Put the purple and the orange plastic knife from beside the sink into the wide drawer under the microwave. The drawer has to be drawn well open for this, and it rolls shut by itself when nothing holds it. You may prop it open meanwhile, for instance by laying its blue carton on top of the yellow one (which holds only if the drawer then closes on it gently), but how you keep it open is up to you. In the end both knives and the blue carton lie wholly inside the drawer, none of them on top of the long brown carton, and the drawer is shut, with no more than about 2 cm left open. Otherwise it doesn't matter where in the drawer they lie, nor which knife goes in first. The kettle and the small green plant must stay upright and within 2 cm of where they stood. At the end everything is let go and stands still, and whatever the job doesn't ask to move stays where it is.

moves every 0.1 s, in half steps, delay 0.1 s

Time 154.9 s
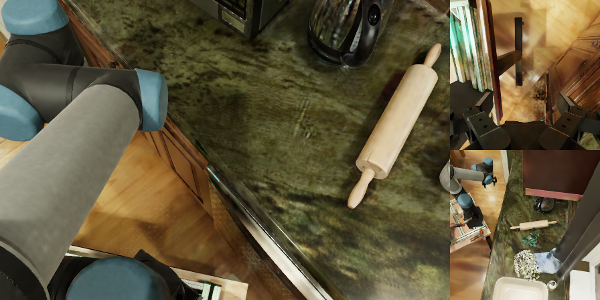C569 R442688323503598480523519595085

hold
hold
hold
hold
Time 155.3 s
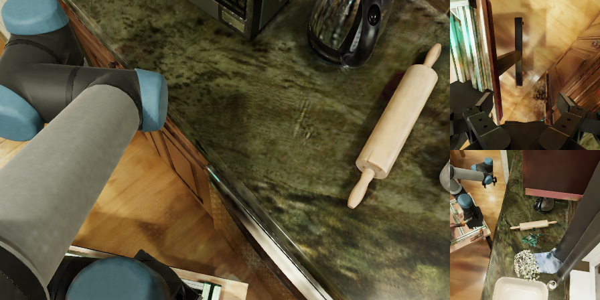C569 R442688323503598480523519595085

hold
hold
hold
hold
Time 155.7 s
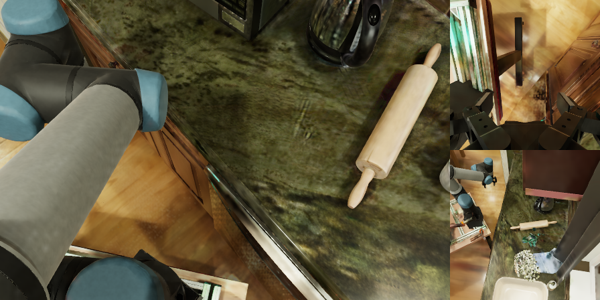C569 R442688323503598480523519595085

hold
hold
hold
